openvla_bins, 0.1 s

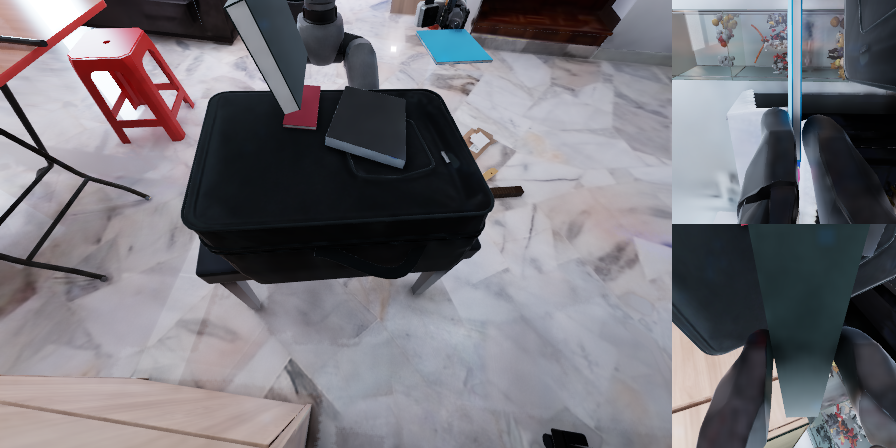R -121 -345 376, 30 78 54, 95 -18 -27, 30. L 259 -416 575, -16 82 -55, -2 56 83, 5. Camera 1089, 1 -51 -86

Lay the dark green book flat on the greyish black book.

128 128 128 128 128 128 67 128 128 128 128 128 128 0
